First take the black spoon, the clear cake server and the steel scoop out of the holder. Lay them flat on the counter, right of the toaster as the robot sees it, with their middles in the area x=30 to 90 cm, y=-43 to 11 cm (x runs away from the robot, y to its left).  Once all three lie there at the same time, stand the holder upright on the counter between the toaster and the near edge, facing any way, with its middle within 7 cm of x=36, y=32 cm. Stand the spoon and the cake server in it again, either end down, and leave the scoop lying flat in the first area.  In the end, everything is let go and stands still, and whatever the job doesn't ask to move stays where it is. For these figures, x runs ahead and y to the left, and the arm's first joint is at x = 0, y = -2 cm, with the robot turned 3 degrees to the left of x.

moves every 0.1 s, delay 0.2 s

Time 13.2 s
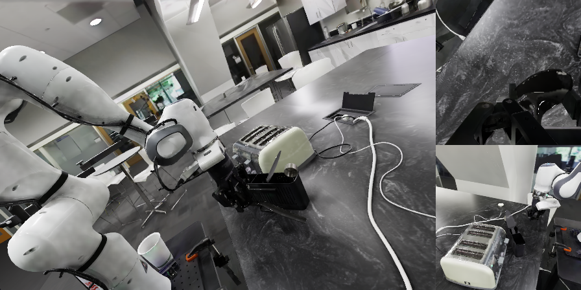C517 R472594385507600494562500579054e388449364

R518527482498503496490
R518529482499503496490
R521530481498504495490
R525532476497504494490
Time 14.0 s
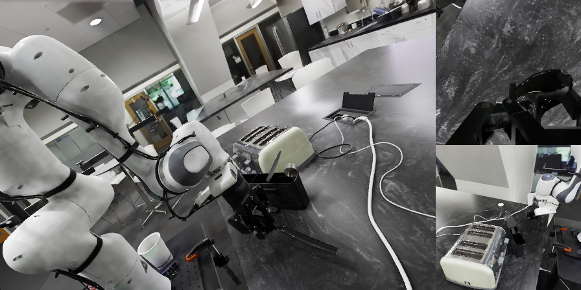C517 R480607368517597482567502574054e407452358

R522532484499503496490
R518533491500502497490
R516532496
R514530499501500498490
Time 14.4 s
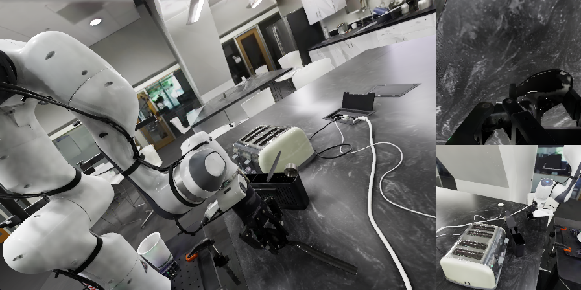C517 R484613359521595478570501571054e417456354

R512528500
R510525501501500499490
R509522502
R509520502
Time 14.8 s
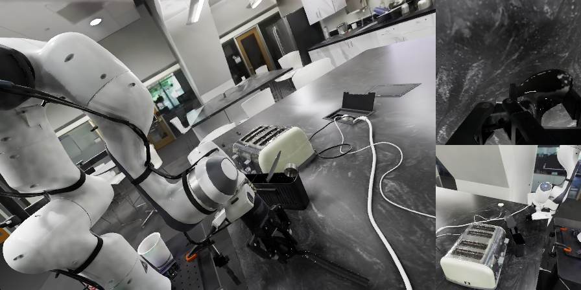C517 R486620357522595477571500570054e424460352

R508518501500500499490
R508518500
R507517500
R507515500
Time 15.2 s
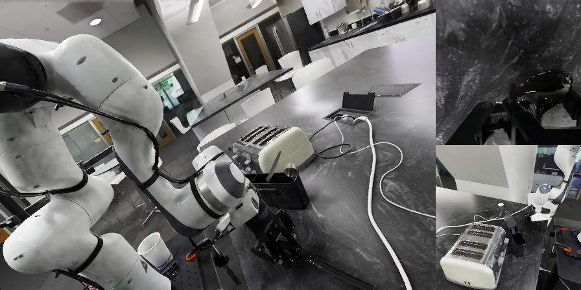C517 R487623356522595477572500570054e428463352

R506512501
R506510502
R505508502
R505507502
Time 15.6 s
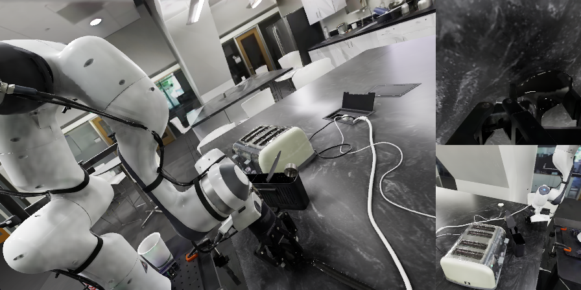C517 R488625356522595477572499569054e430464351

R504507502
R504507502
R503506501
R502504500
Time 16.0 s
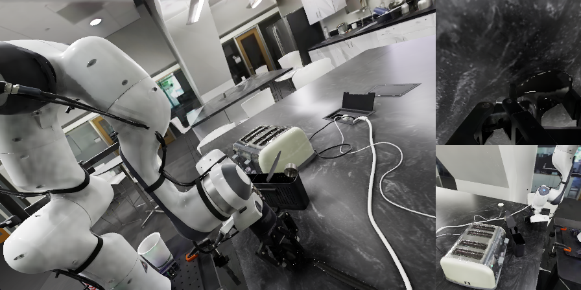C517 R489626356523595477572499570054e431465351

hold
hold
hold
hold
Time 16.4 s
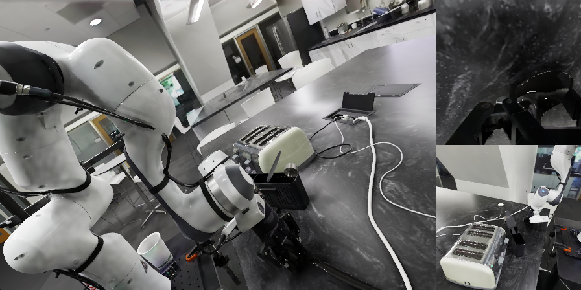C517 R489628356523595477571499570054e433466352

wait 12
R498498500500500500527
R498496500500500500527
R493478507499500500527
R489459513499500500520
R485442526498498500510
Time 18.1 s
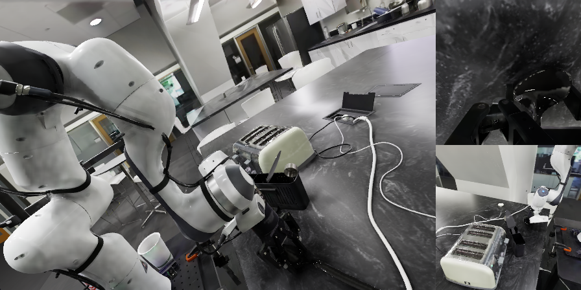C517 R489627356523595477572499570065e432466352

R483432535497496499500
R480432544495495499500
R478437548494494499500
R480443551494494500500
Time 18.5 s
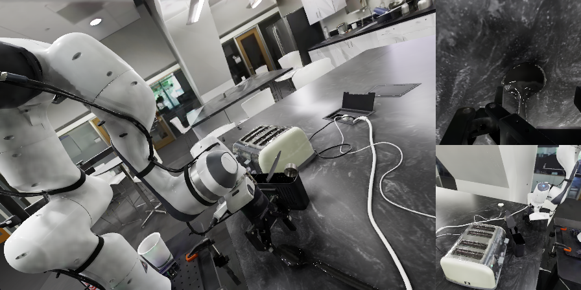C517 R487616364522595477572500570080e421459356

R483448553494493501500
R490455548495494501500
R497462544495494501500
R502469540496494501500
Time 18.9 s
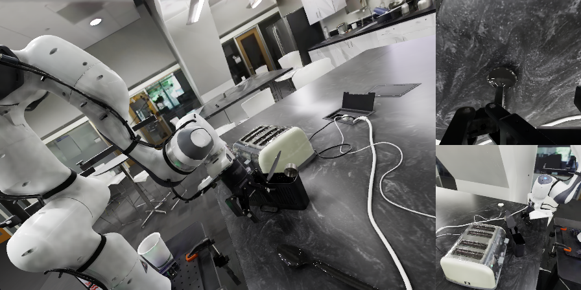C517 R483600381523593473569504572080e404451363

R509473540496495502500
R514476542497495502500
R517478544497495503500
R520481547497495503500
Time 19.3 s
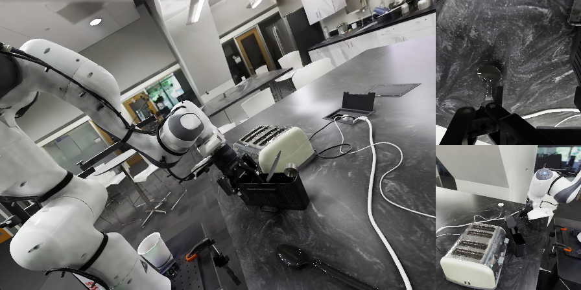C517 R482591393525592469566508575080e396450366

R522485548497495504500
R522489547497495504500
R518495538499496505500
R516497533499497505500
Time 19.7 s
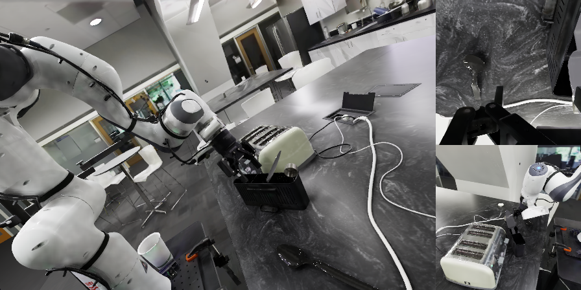C517 R487584404527590466563510577080e397451368

R515499529499497505500
R514498527499497505500
R513498526500497504500
R511498524500497504500
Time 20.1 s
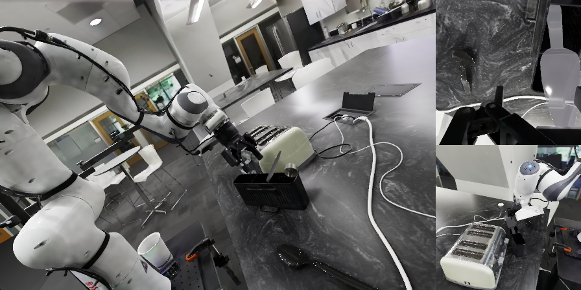C517 R492582411527589464561513578080e403452370

R509499521500498504500
R508499519500498504500
R508499518500498504500
R507499518500497504500
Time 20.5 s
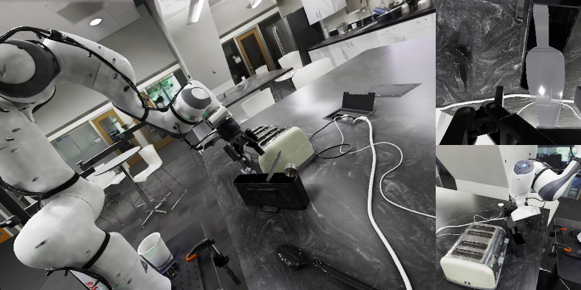C517 R494581415527589463560514578080e406453372

R507499517500497504500
R505500515500498503500
R504501512501498503500
R503501510501498503500
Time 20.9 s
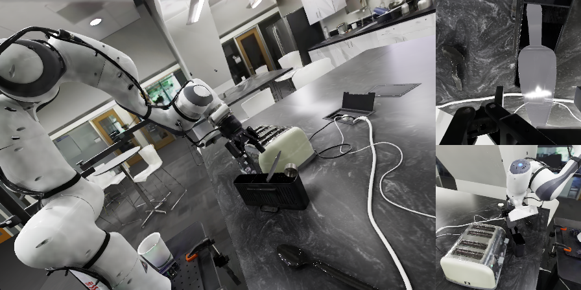C517 R496580418526589463560515579080e408454373

R502501509501498503500
R502501509501498503500
R502501508501498503500
R502501507501499503500
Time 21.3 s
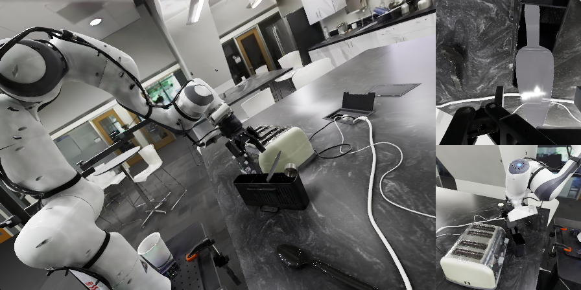C517 R496580419526589463559515579080e409454373

R501501505
R500501503
hold
hold
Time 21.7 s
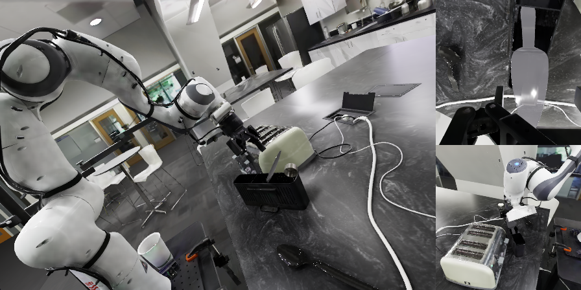C517 R497580421525590464558516580080e410455373

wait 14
R503511494
R506521489
R509528486
R510526490
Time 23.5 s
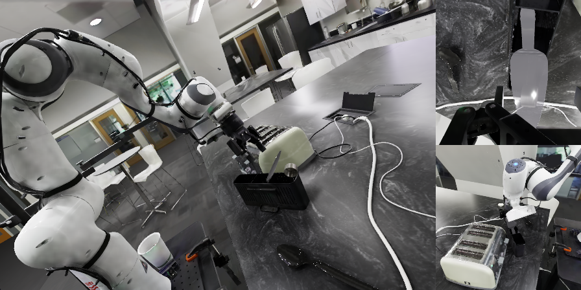C517 R497581420524590464558517580080e411455373

R510527494
R510525497
R509524498
R509522499
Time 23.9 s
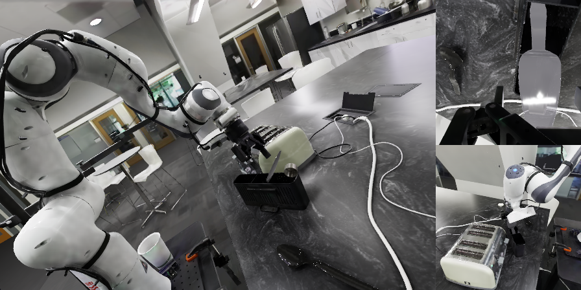C517 R498586416522590462558519579080e414456373

R508520500502500498500
R508519500502500498500
R508518500502500498500
R508517500502500498500
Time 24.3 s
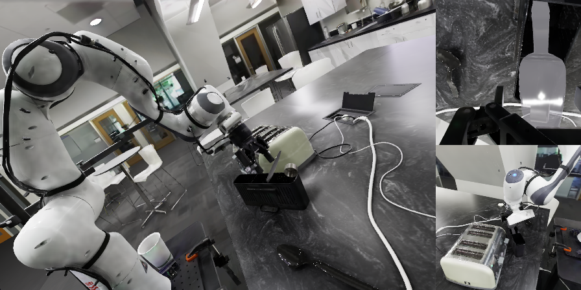C517 R499590414522590462558519579080e417458373

R508517501502500498500
R508514502502499498500
R507512503502499498500
R507510504502499498500
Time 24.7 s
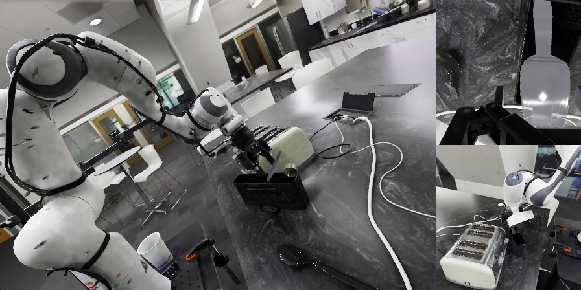C517 R499593413522590462558519579080e418459373

R506508504502500498500
R506508504502500498500
R505507503
R503506503
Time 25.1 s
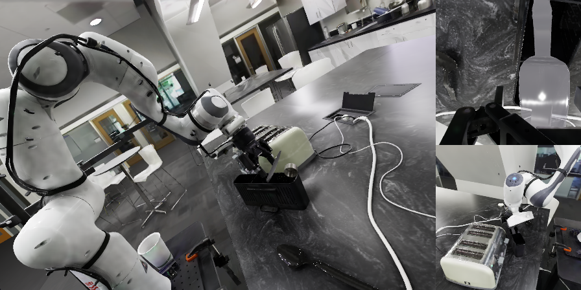C517 R500594413523590463558518579080e419459373

R502503502
R502500502
R501498502
R501498502
